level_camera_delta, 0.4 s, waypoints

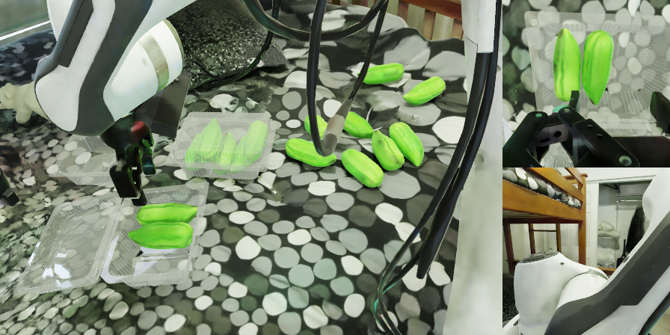R -235 545 571, 1 100 -1, -5 -1 -100, 71. Camera 724, -7 67 74, 100 10 0

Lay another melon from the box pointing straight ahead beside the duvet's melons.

R483551484547504497492
